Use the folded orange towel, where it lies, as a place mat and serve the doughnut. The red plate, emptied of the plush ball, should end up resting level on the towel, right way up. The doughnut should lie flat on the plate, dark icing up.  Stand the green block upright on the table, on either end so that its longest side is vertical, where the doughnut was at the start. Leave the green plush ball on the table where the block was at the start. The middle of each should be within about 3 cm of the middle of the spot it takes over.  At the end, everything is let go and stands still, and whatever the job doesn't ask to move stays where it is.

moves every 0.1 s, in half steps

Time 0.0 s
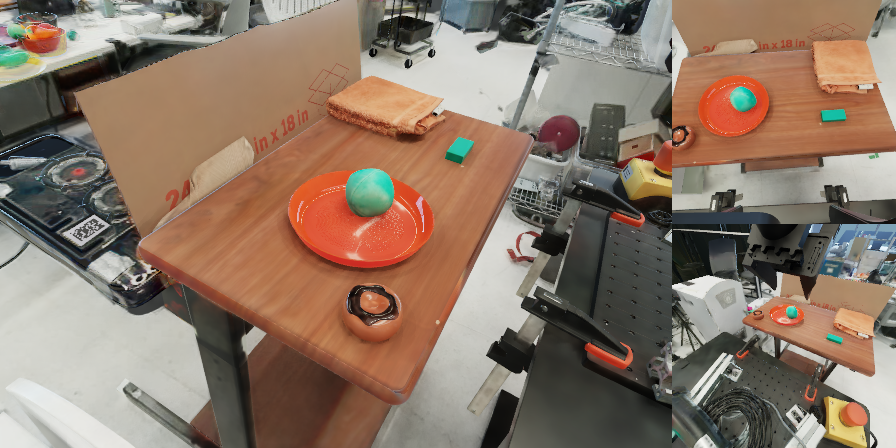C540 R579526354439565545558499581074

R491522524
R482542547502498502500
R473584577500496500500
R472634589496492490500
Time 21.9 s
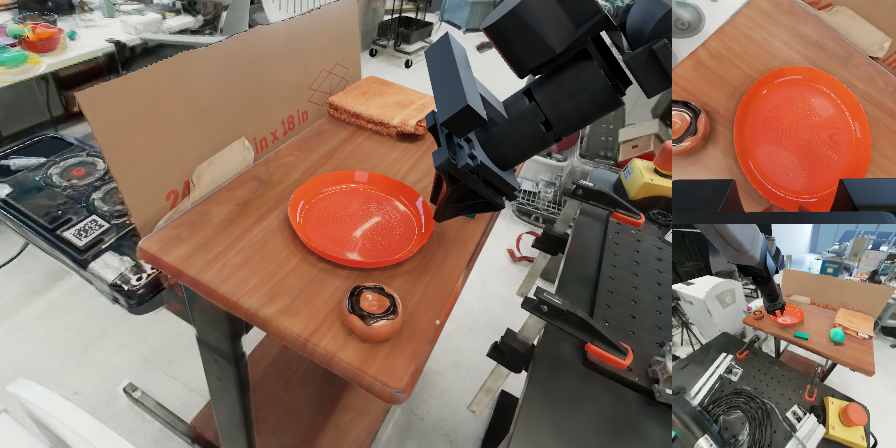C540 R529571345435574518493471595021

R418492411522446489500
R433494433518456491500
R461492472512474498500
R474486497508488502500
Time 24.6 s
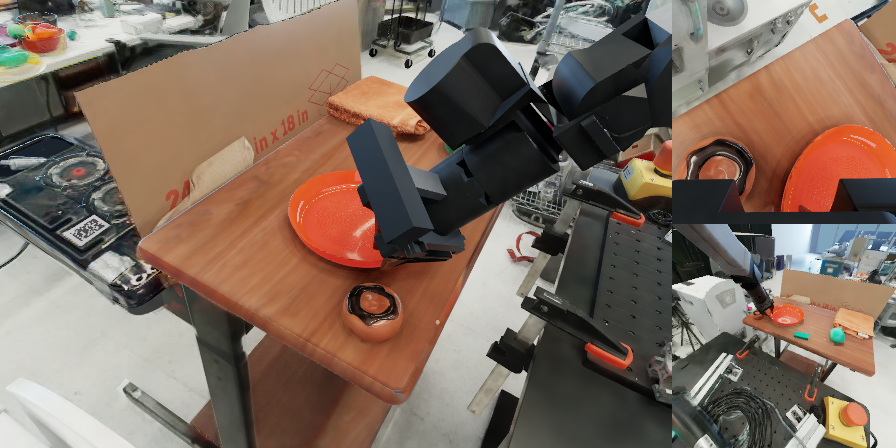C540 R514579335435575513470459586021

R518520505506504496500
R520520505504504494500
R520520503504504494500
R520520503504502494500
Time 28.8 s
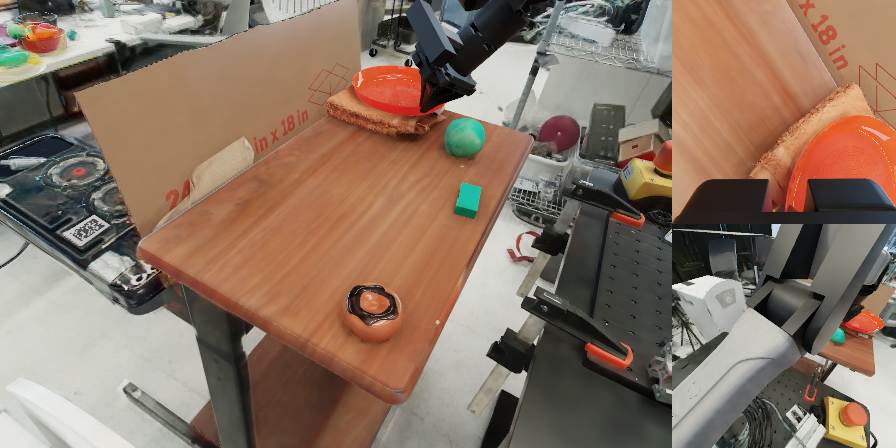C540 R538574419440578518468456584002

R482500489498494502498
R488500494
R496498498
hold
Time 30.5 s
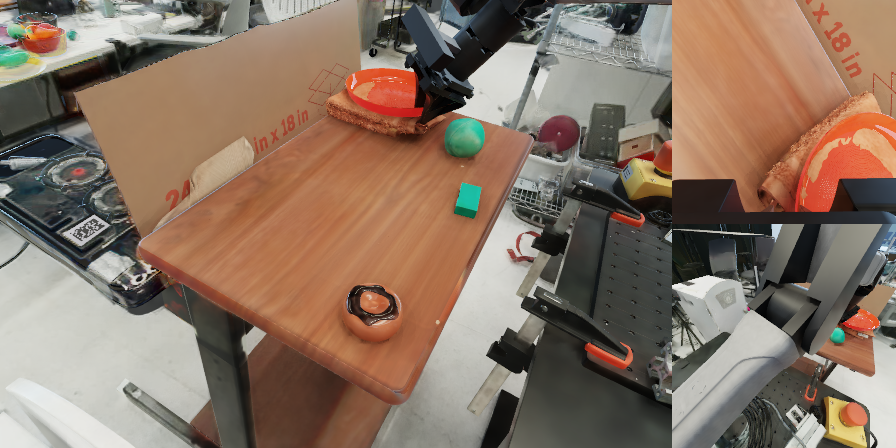C540 R537575417440578515466458584021

R491362484519504525500
R487380430507510530500
R481416381491514530500
R478462343477518529540
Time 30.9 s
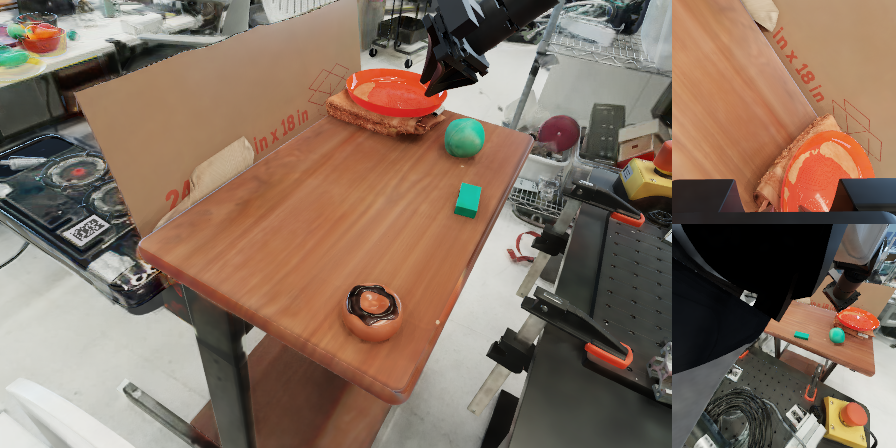C540 R534560407429567522476448582029

R479494331467520527540
R485504332463524528538
R492498342461526530516
R490486348463528530500
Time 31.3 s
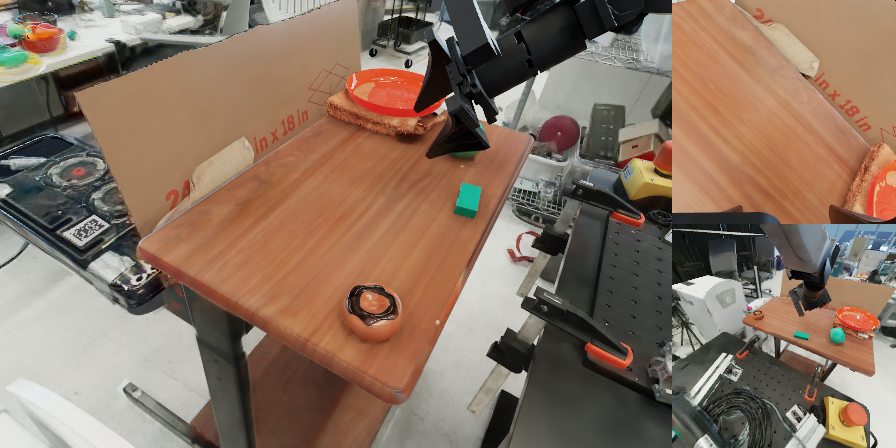C540 R531564379422560516487459590074

R488482350463530530500
R488484350465530529500
R492490350463530530500
R494494352463532528500
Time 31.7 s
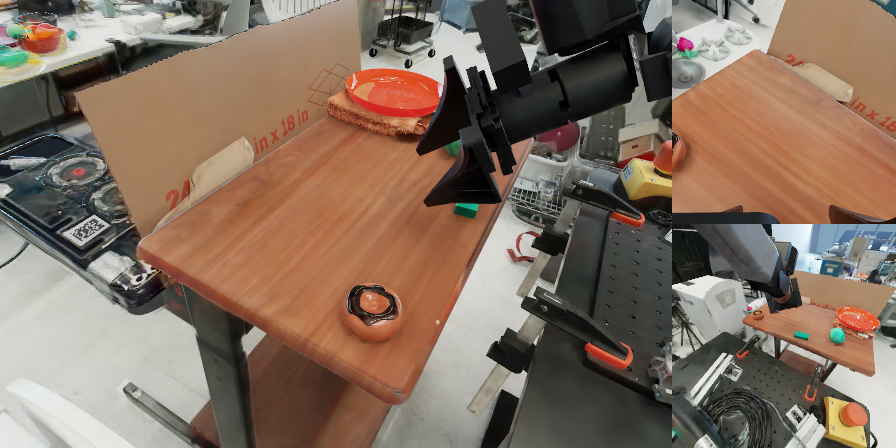C540 R527565353414549515501473596074

R494496356461532528500
R494502360463534526500
R497510366463534522500
R500514394467532515500
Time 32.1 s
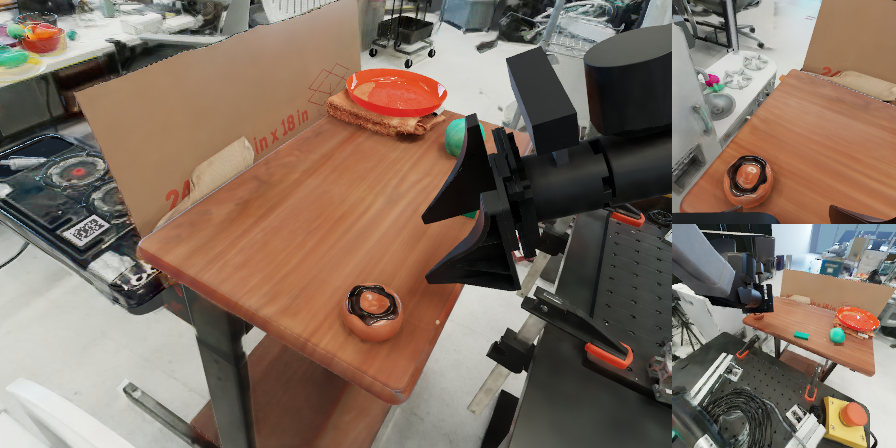C540 R525568327410542515511489599074

R503514424473530513500
R505508470482526509500
R508510498488520502500
R508510510494516500500
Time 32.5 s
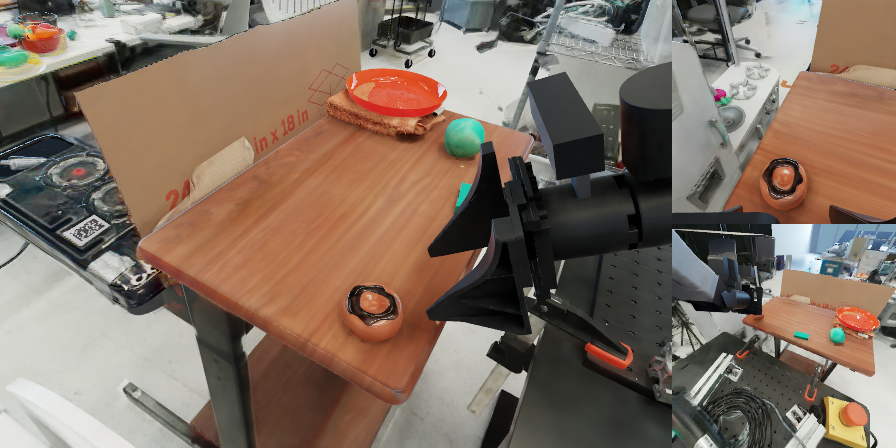C540 R525569319410539519520498598074

R508508510496510500500
R508508508498508500500
R508508506498506498500
R506508504
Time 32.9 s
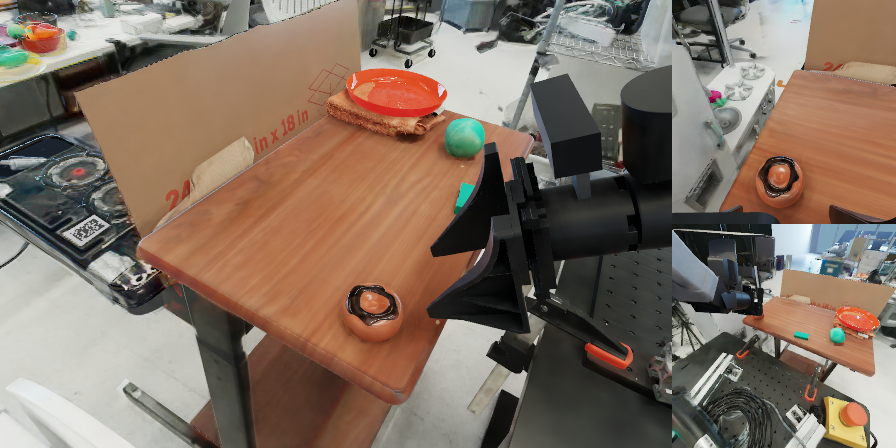C540 R525569320411539522523499597074

R502504502
R502504502
R502504500
R502504500
hold
R502504500
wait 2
R478510501
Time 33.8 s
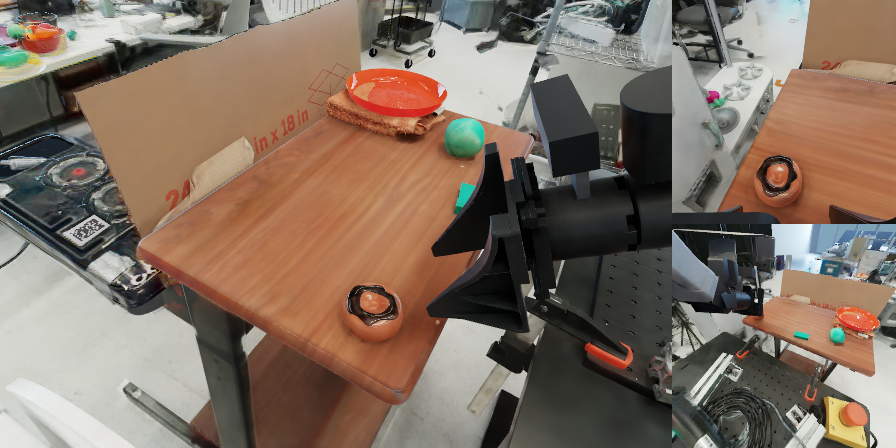C540 R526570320411540523524499597074

R454518502
R426528503500498502500
R406522504500498508500
R424514503500498510500
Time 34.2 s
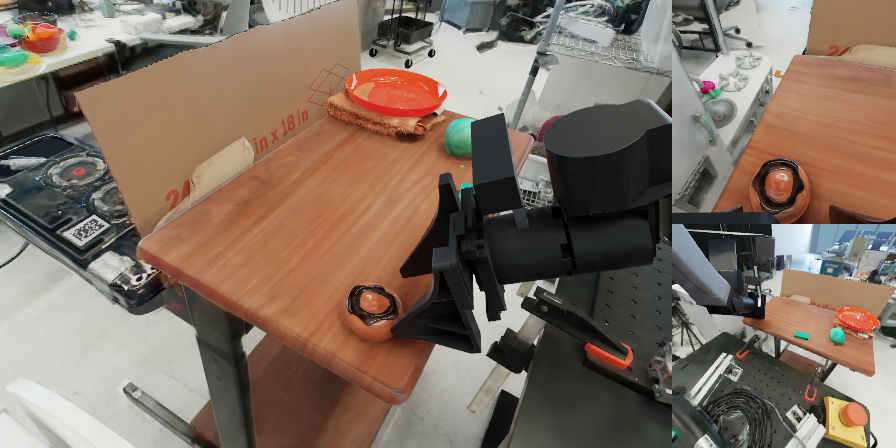C540 R518579321413544522524498597074

R448510500500498510500
R464504499500498510500
R466498499500498510500
R470488499500498510500
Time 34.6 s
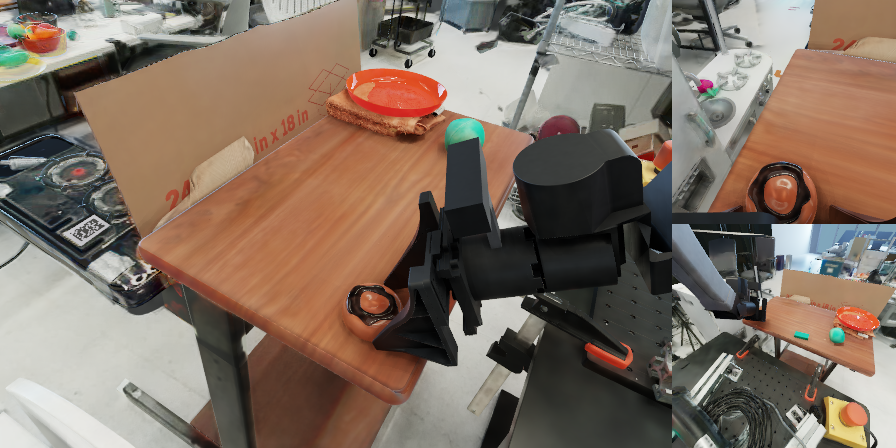C540 R516584321413543522524498597074

R472482499500498510500
R476482499500498508500
R476482499500498508500
R476482499500498508500
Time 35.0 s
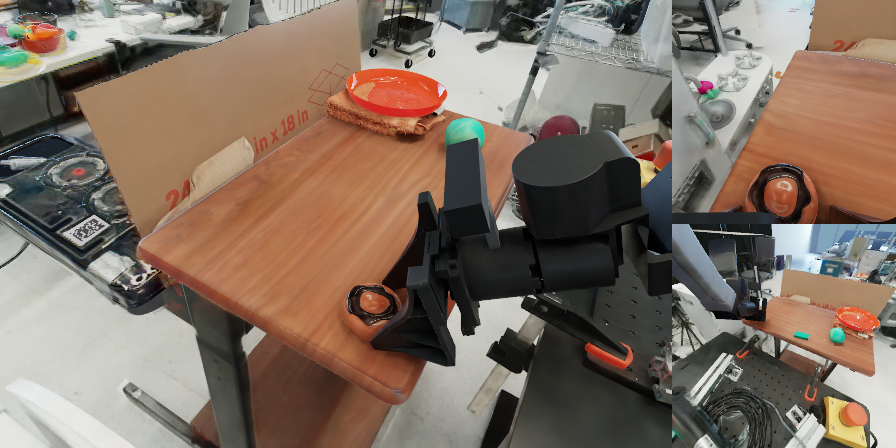C540 R515584321412542522524499597074

R476482499500498508500
R480482499500498508500
R486486499
R492492498
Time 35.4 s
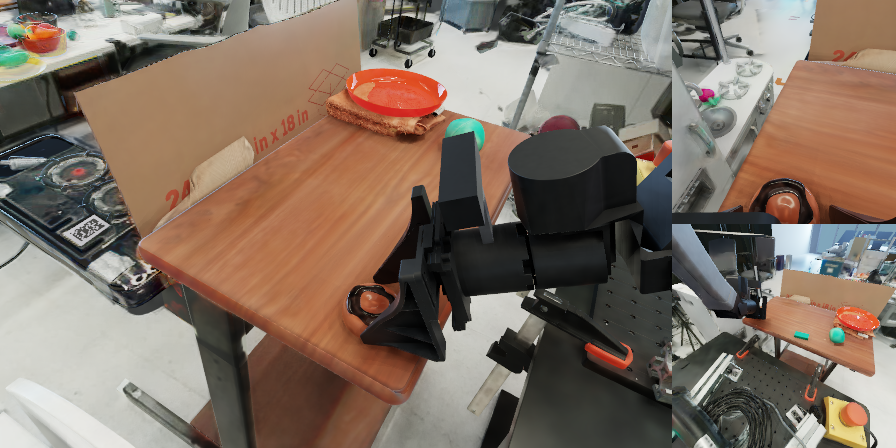C540 R513582322411539523524499597074

R498498498
hold
hold
R500500498500498500460
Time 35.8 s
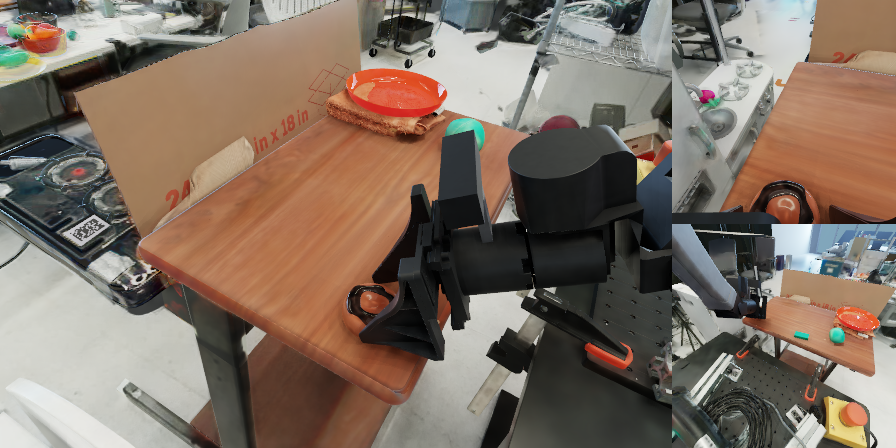C540 R512582322411539523524499597066

R500502498500498498460
R500502498500500498460
R500500500500500500460
R502500500500500500460
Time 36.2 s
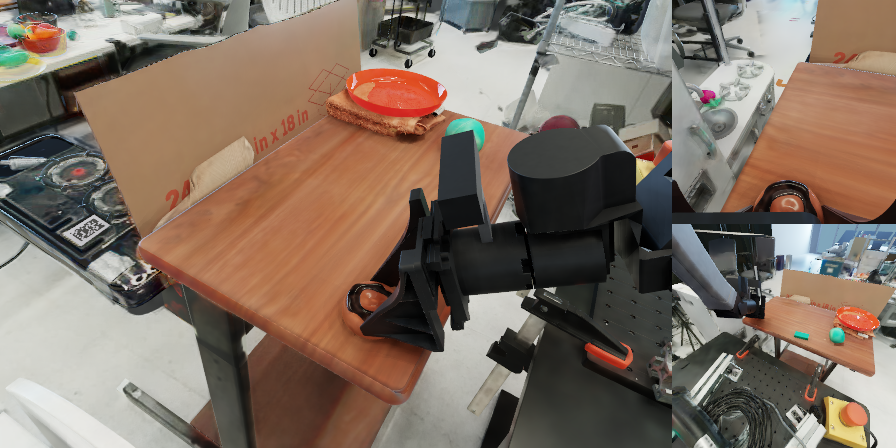C540 R512582321411539522524499597056

R502502500500500498460
R498466500500500502490
R494430500500500508490
R496394506500500508490
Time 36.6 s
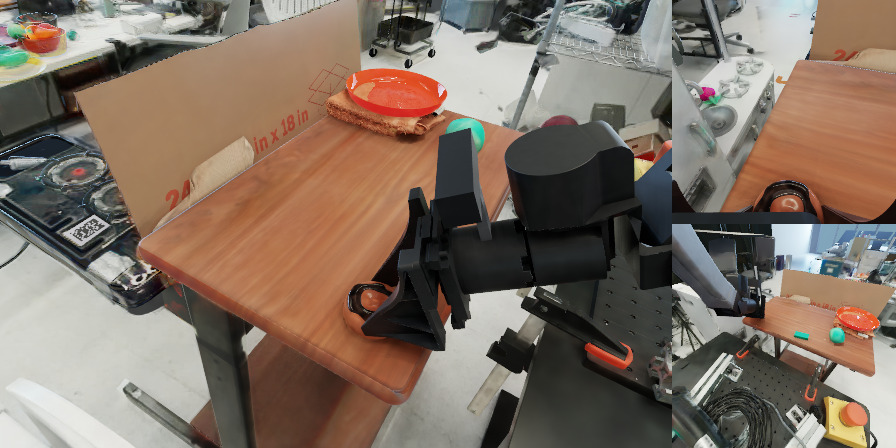C540 R513581321412542522524499597056

R496358512500502512490
R495354566503510518490
R497368616505518522490
R513418662505524514490
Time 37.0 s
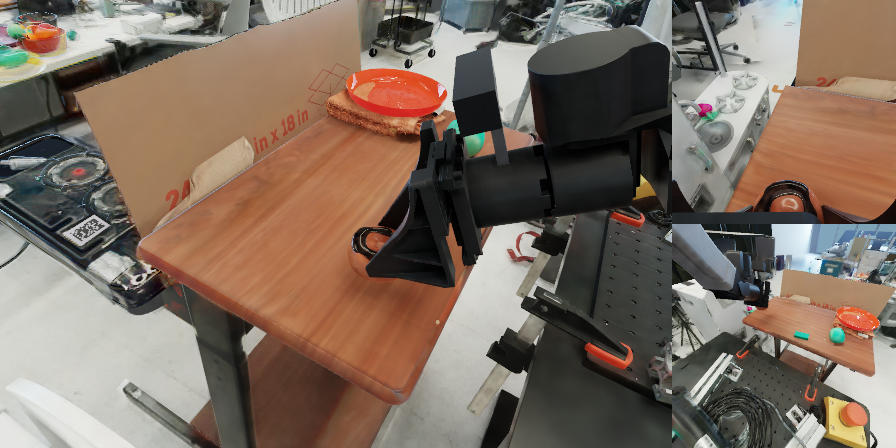C540 R513567331412538526529500596056

R527462677504526504490
R529480667504524500490
R522486657502520500490
R520492655502520500490
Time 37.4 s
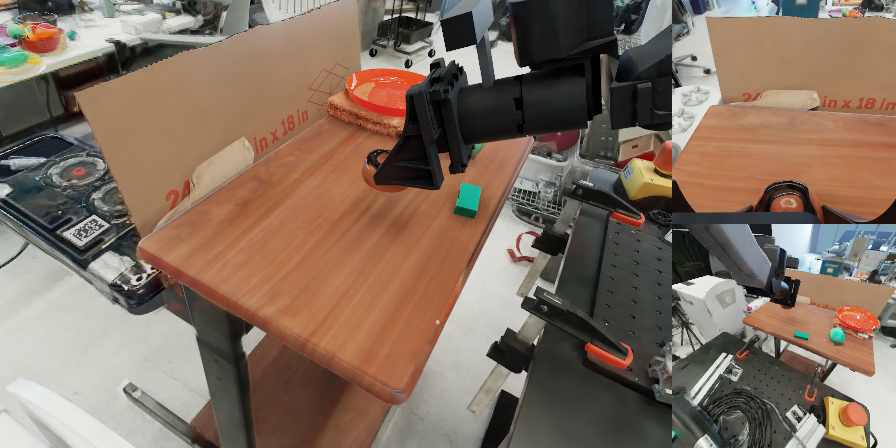C540 R518563361417538541545500589056

R524500655502520498490
R524494657502520498490
R522486657504520500490
R522482659504520502490
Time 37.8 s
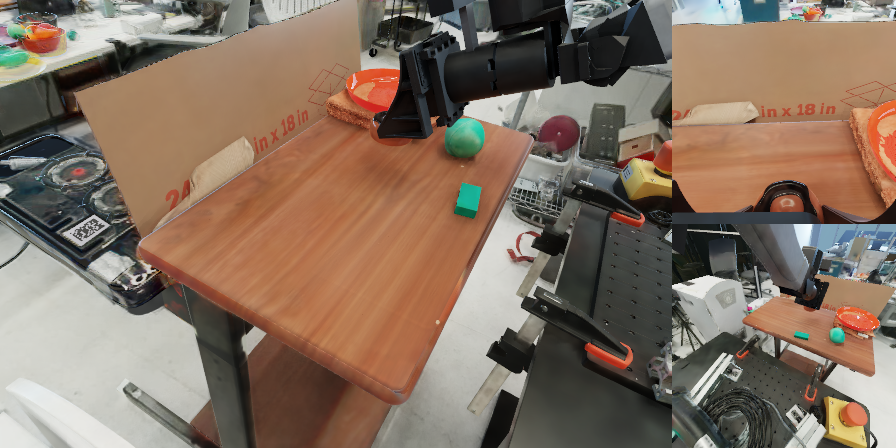C540 R523563388424538552557500582056

R524482659504520502490
R524488659504522502490
R526488659504522502490
R526488659502522500490
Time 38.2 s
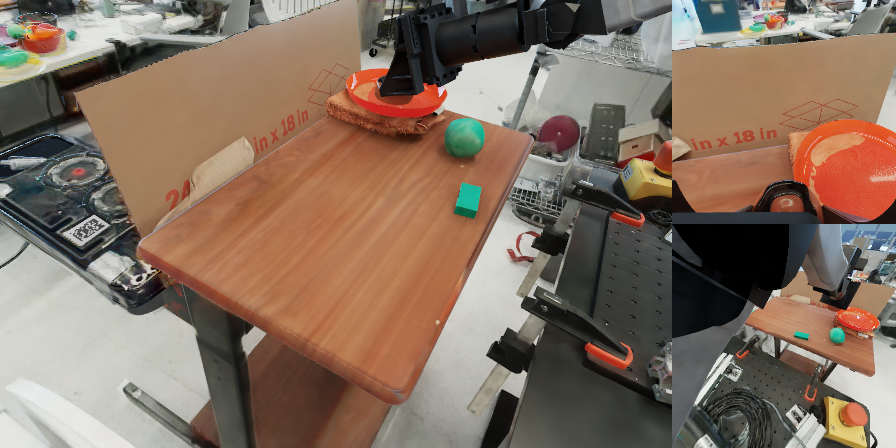C540 R527561415431538562567500574056

R526488659502522500490
R524508641502520500490
R521530619502518500490
R515558569498512496490
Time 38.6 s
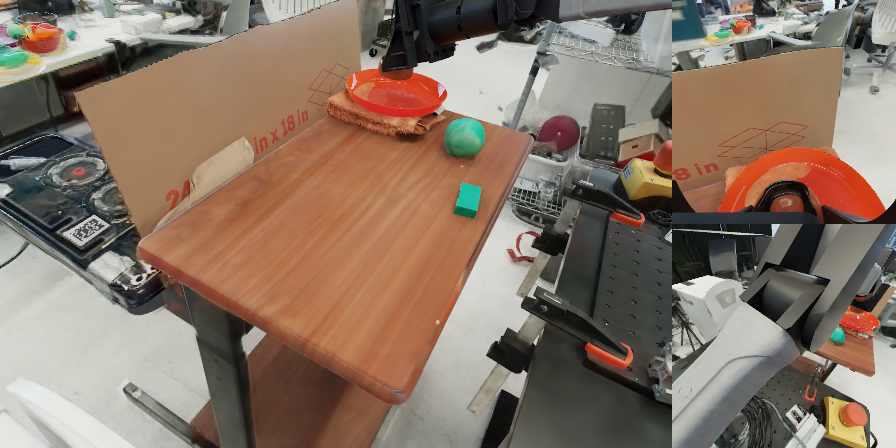C540 R531563438438537570575500566056

R509574532496506494490
R506564508496502496490
R502544502
R502520502
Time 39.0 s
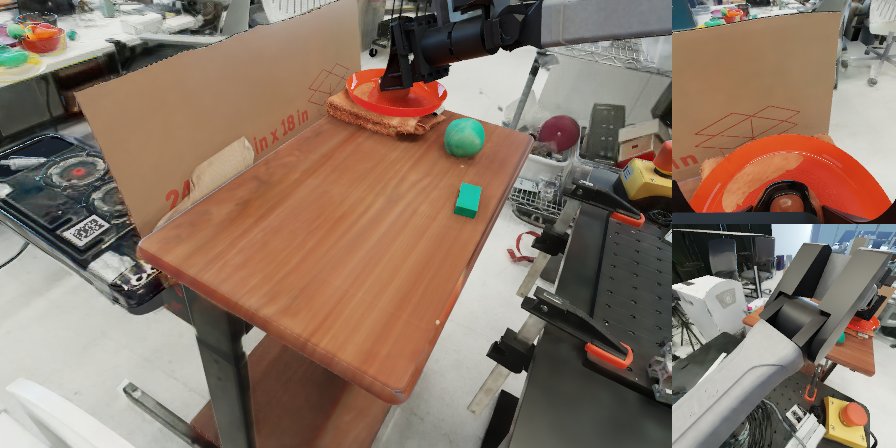C540 R531571441440538570576500565056

R506516500
R508524498
R510524498
R510524498
R510524498
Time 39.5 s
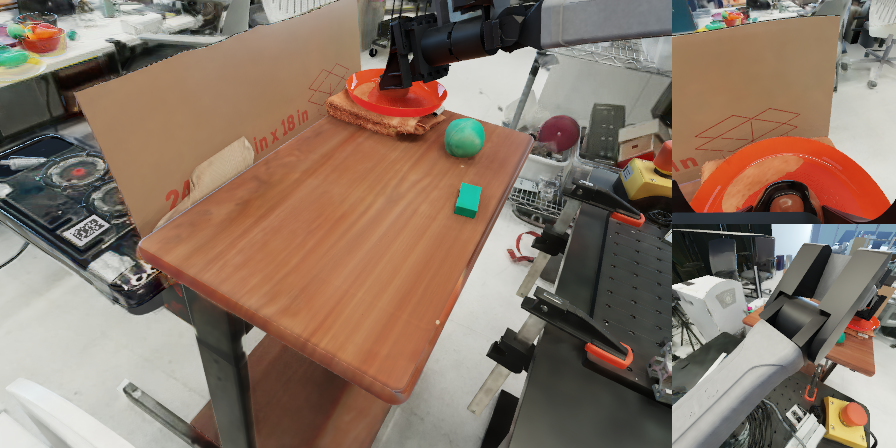C540 R531572441440538570576500565056

R508520498
R506510500
R504506500
R502506500
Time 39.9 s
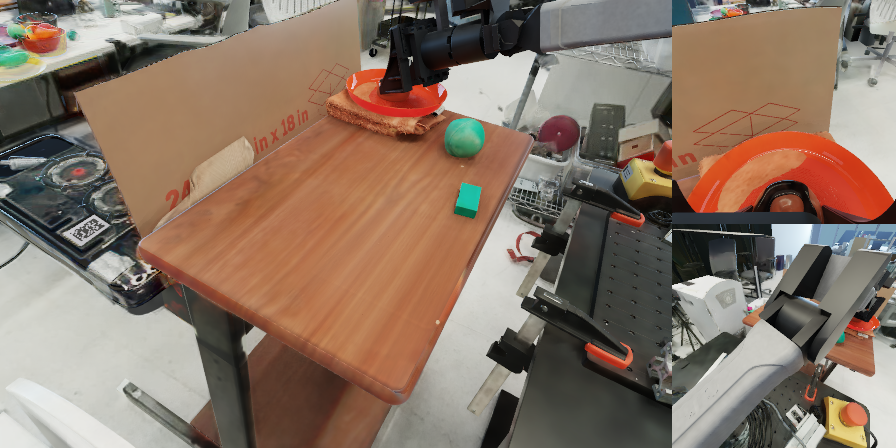C540 R531573441440539570576500565056

R504504500
R502506500
R502506498
R502504498
R502504498
R502504500
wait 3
R502502500500500498519
R502502500500500498519
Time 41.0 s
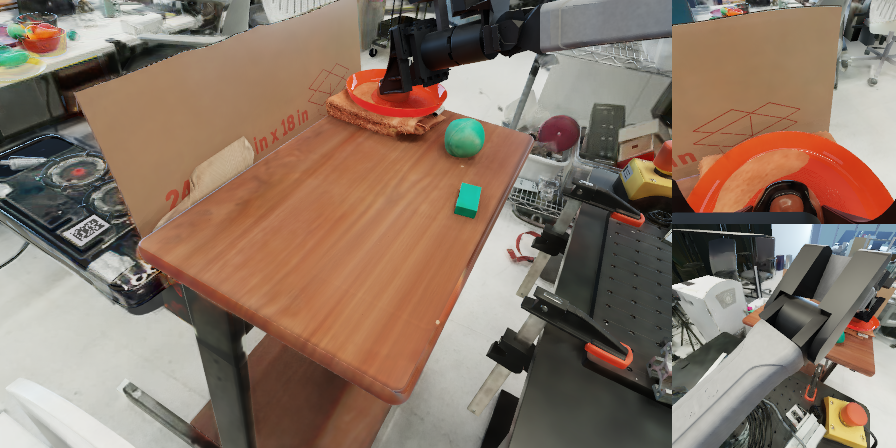C540 R532573440440540570576500565065

R502500500500500498518
R498492502
R496452504506500504500
R494414506510500508500
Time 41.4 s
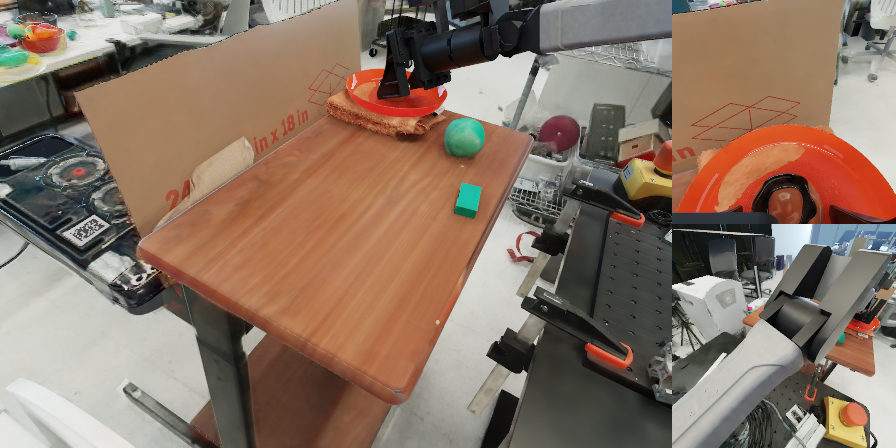C540 R532574440441541569576500565074

R496380506512502512500
R496344506517502515500
R509330468499516514500
R521328429479532515500
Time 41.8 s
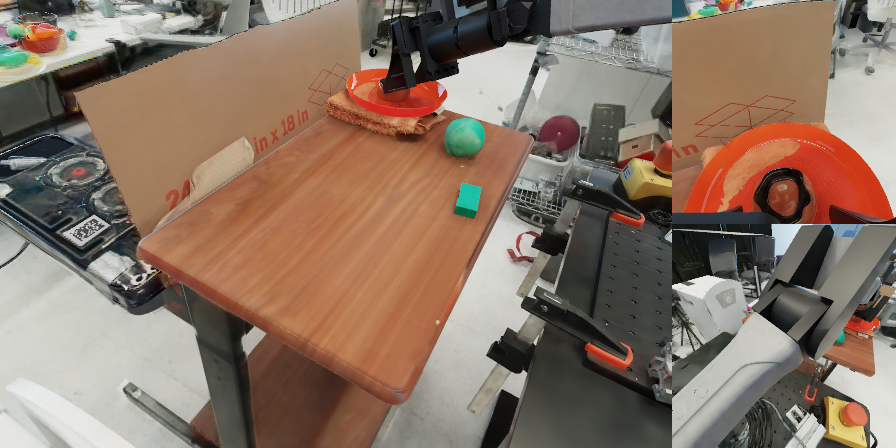C540 R536569436445547569578501562074

R526356395459546514500
R521390375447554514500
R523436369436560513479
R523466377434566511479
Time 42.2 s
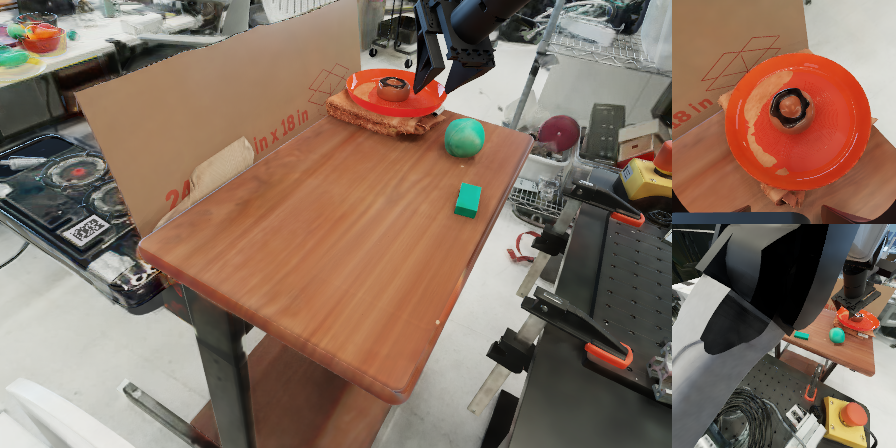C540 R545565412468576556592511537053

R519466387436570511493
R510464394440572512507
R504458390441572514500
R503460378437570517500
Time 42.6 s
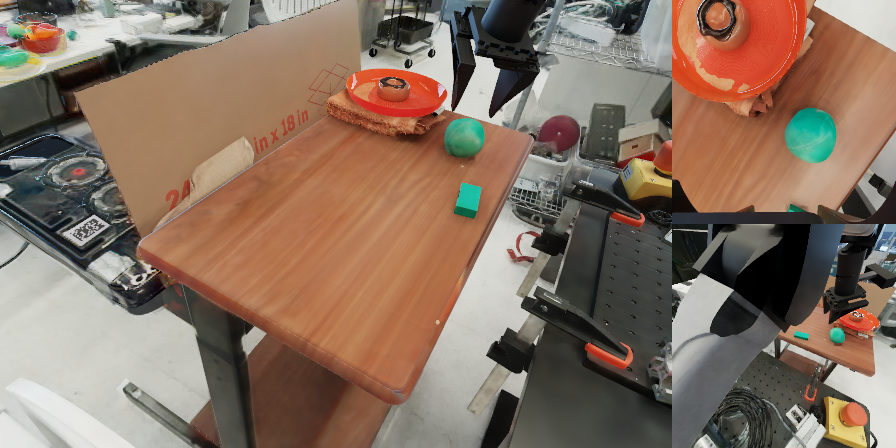C540 R556563390492594532600510498054

R493488386439564514500
R492508392440556510500
R489534422456540504500
R480548455472526501500
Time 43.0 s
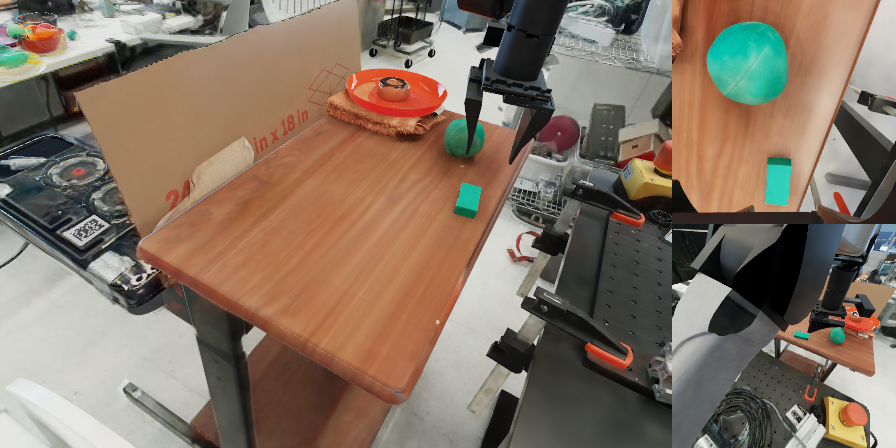C540 R560572374501600504595500470054

R475526481488514504500
R478516489492508504500
R482504491496504506500
R482494495498502506500
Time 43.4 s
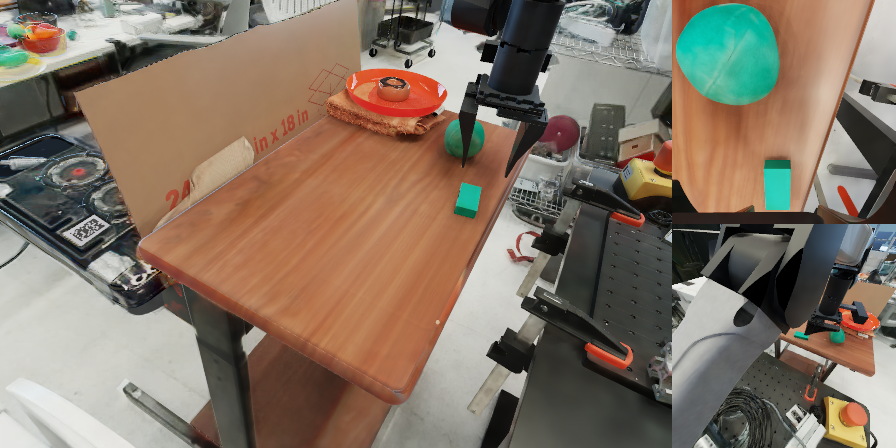C540 R559575372502600501594498466054

R482492495498502506500
R482490495500502506500
R482490497500502506500
R486490499
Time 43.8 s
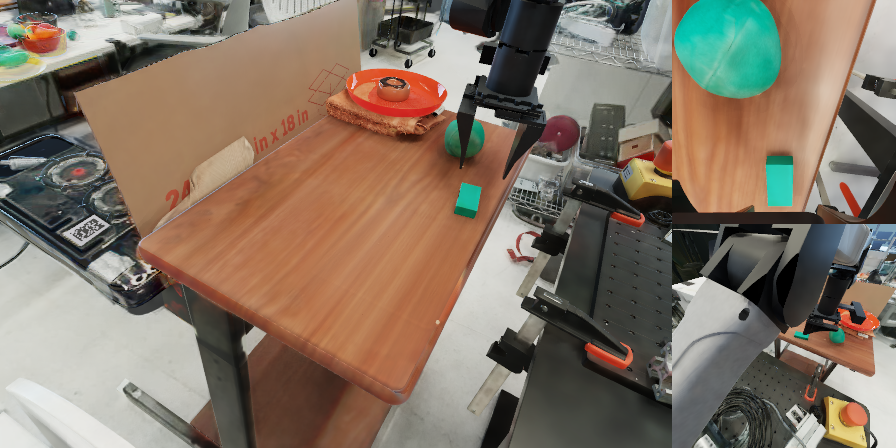C540 R558575371501600500594499466054

R490492502
R494494506
R496494506
R498496504
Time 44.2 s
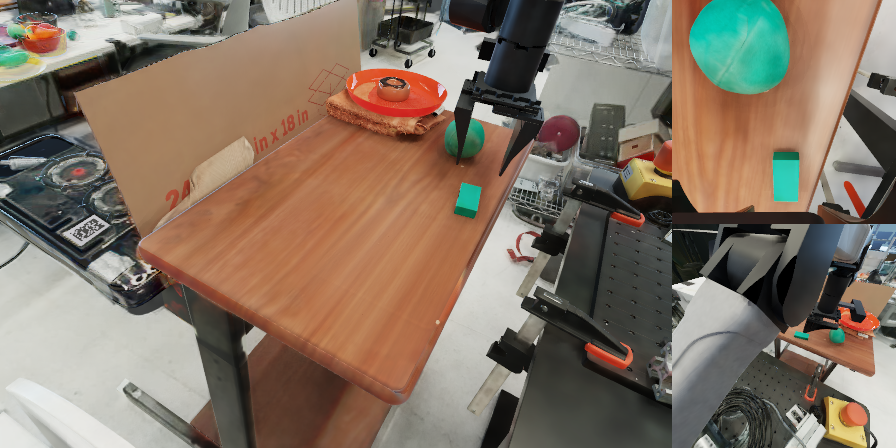C540 R556574371500600500594500465054

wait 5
R504502500
R504502500
R504502500
R504502500
R504502500
R504502500
hold
hold
hold
hold
R500524500498500498500
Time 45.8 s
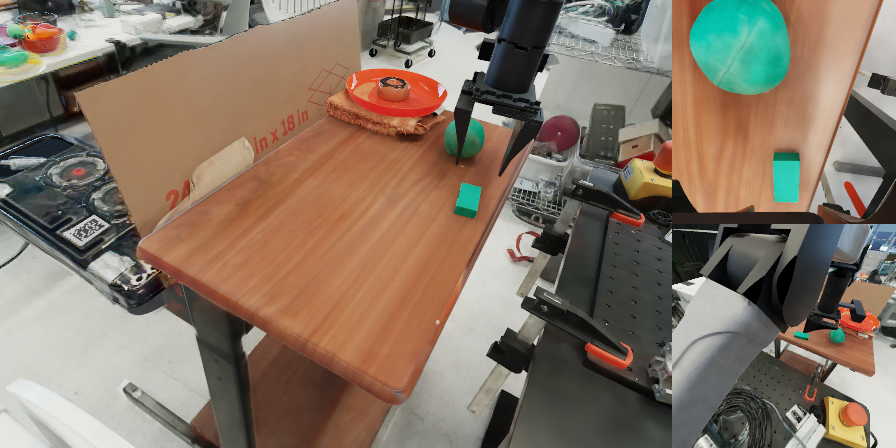C540 R556575371500600500594501465054

R500546500494500494500
R500556500494500494500
R498560500
R494542502
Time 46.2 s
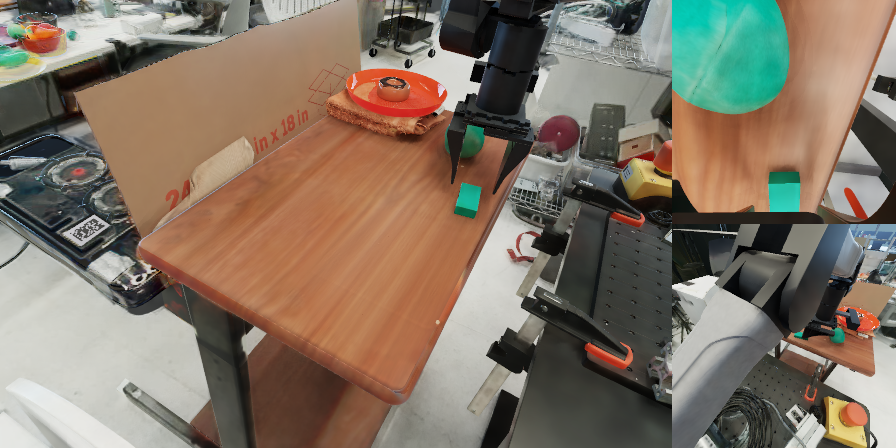C540 R557582371502600498594497465054

R498530500
R500522500
R500516498
R500512498
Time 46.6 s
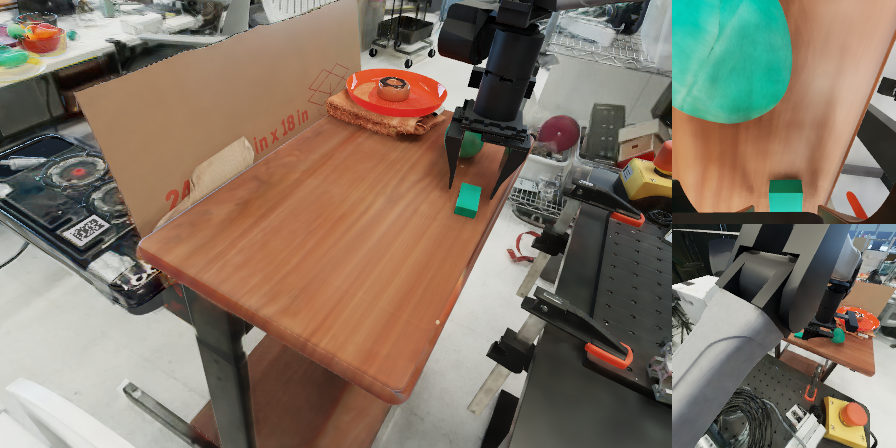C540 R556584371502600498594498465054

R500512498
R500512498
R498510500
R500508500
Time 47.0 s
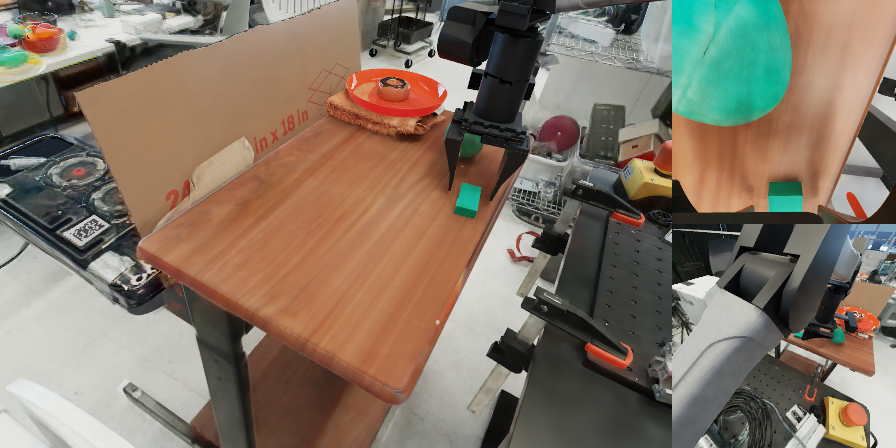C540 R557585371502600498594497465054

R500506500
hold
hold
hold
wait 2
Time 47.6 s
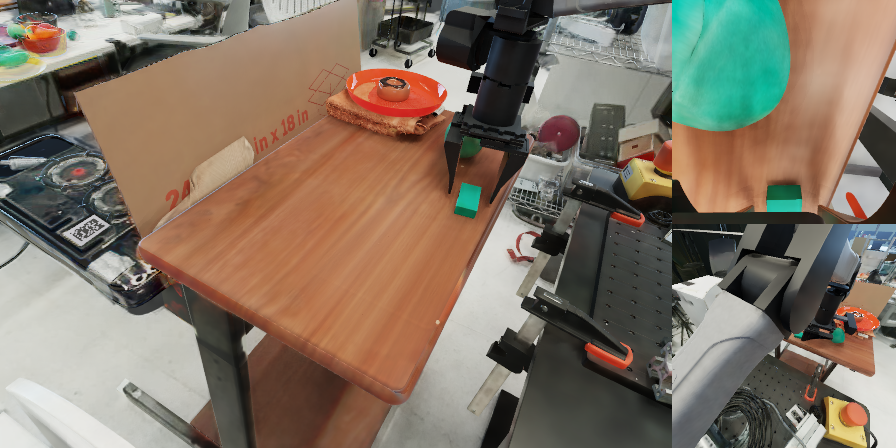C540 R557586371502600497594497465054

R498498500502500502460
R498498502502500500460
R502498498500500500461
R502496498500500498476
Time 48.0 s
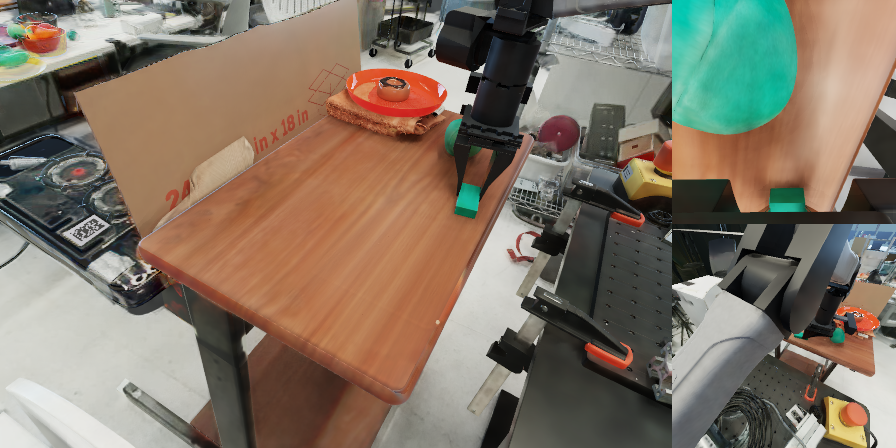C540 R556586372501600498594498465025

R504496498500500498476
R502496500500500500476
R494450498510496510490
R488402494519492517490
R467398467541472530490
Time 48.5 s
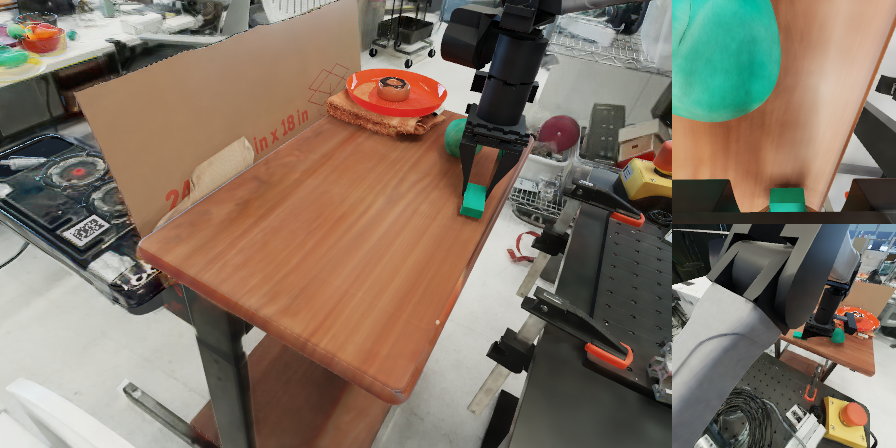C540 R556584371498600501594502466025

R438404446564452543490
R434420413574436541490
R446444398573432533490
R458464408575436529490
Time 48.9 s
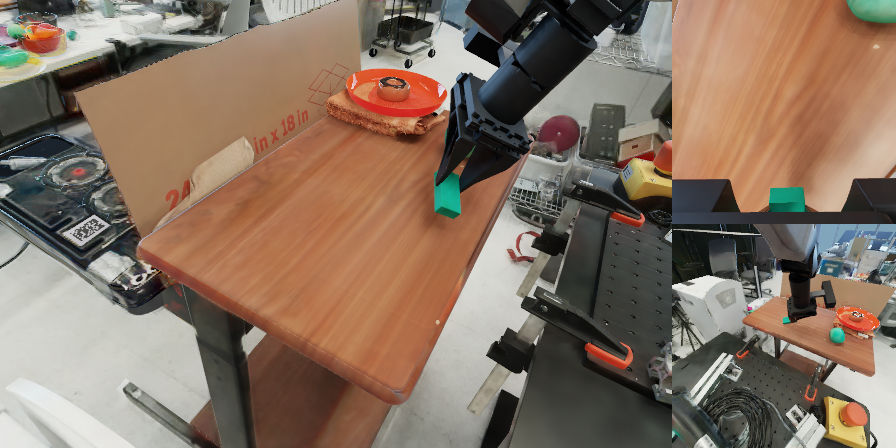C540 R540574358462587532592538505024

R467470419577438527490
R467468425581440527490
R463462423583440529490
R465470421583440527490
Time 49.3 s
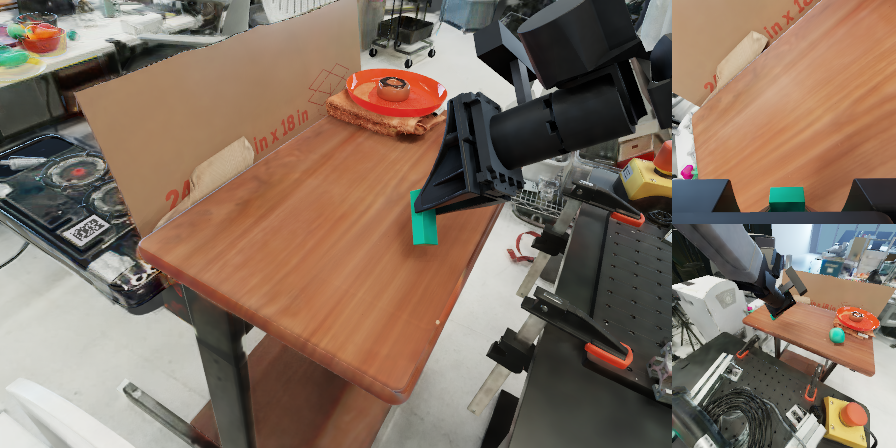C540 R529571345431557544572547552024

R467484419583442525490
R467496419583442523490
R465508419585442521490
R467530419585444517490
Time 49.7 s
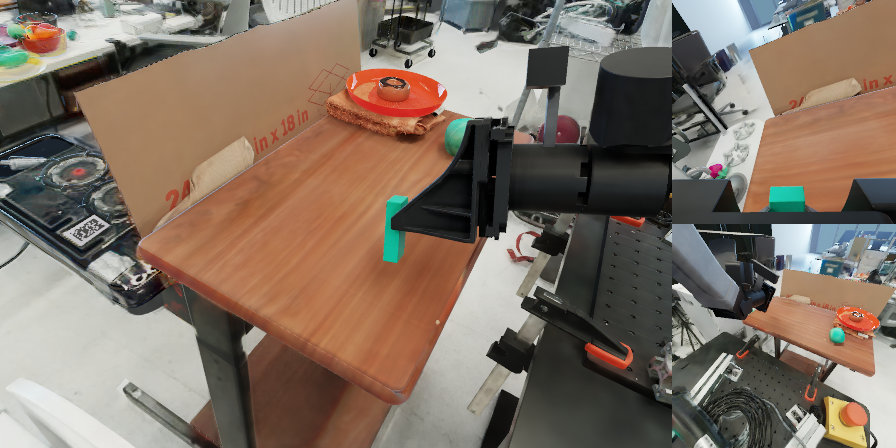C540 R518563332408517536540531586024

R469538415585442515490
R477554435564454507490
R486562455546468500490
R495560476526482497490
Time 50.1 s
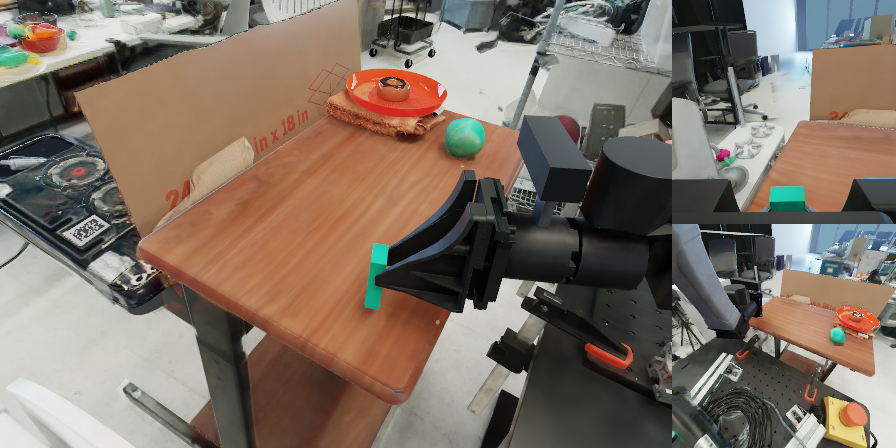C540 R514571323402504518519505598024

R495542486516490499490
R492514488510494502490
R492500490506496502490
R492500492504496502490
